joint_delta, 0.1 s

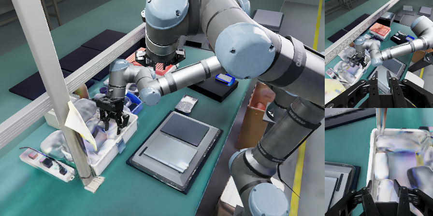R joints -46 -144 -49 -61 108 -47, 675 234 112, -2 40 -92, 100 6 0, 59. L joints -56 -70 -83 -118 52 92, 413 265 542, 33 -52 -78, -85 -53 0, 26. Camera 108 835 936, 35 -67 -66, -89 -45 -1

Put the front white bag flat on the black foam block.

R499495510497500496501 L500500500500500500501
